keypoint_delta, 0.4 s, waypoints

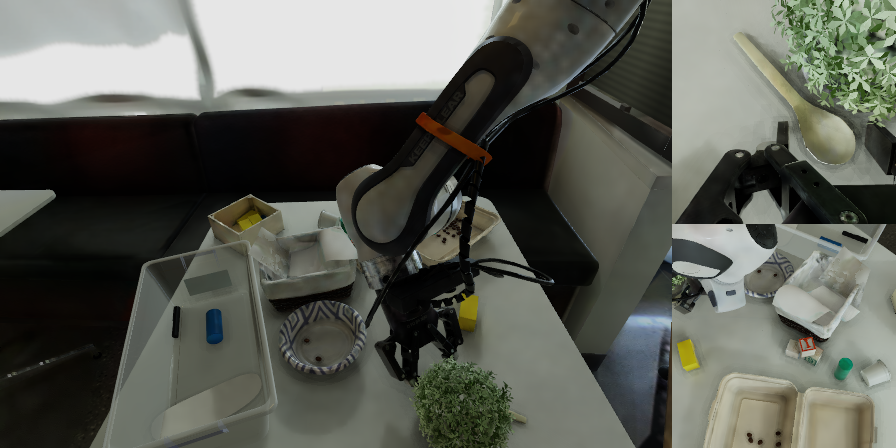R 121 526 312, 32 77 -56, -87 0 -50, 57. Camera 544, -4 57 82, 100 7 0

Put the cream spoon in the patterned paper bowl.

R500503501490499493507499504
